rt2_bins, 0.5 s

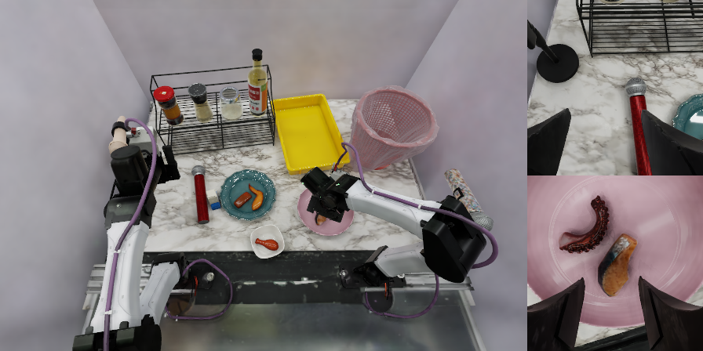R 200 -165 43, 34 -16 -93, -40 -92 2, 60. L 285 343 229, 89 11 -44, 13 -99 0, 72. Camera -113 44 852, 49 -1 -87, -1 -100 0

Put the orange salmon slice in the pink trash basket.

0 128 128 117 128 128 128 83 128 128 128 128 128 128 43
